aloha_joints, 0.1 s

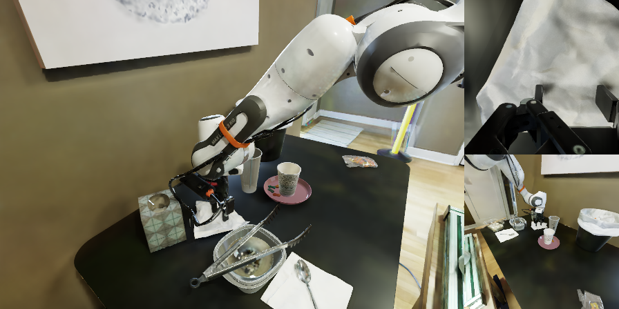R joints 28 57 -17 -86 26 136 96, 659 166 19, -7 4 -100, 99 -15 -7, 60. Camera 224 569 568, 59 -65 -47, -75 -66 -4
[0.483, 0.995, -0.295, -1.507, 0.445, 2.376, 1.684, 0.68]

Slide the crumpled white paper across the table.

[0.463, 0.950, -0.270, -1.620, 0.470, 2.474, 1.582, 0.68]
